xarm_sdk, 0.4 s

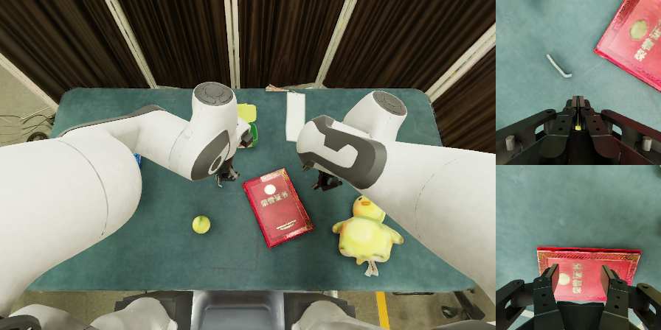R 402 -214 123, -10 22 -97, -92 -40 0, 50. L 393 51 136, -12 5 -99, -61 -79 3, 1. Camera 139 -31 851, 38 0 -93, 2 -100 0
right.set_servo_cartesian([401.5, -213.6, 122.7, 179.8, 14.3, -66.4])
right.set_gripper_position(497)
left.set_servo_cartesian([393.4, 50.9, 135.9, 178.1, 7.5, -38.1])
left.set_gripper_position(12)

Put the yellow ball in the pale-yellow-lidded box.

right.set_servo_cartesian([401.6, -213.7, 122.6, 179.7, 14.4, -66.4])
right.set_gripper_position(500)
left.set_servo_cartesian([371.2, 63.3, 129.5, 177.4, 8.3, -40.8])
left.set_gripper_position(412)
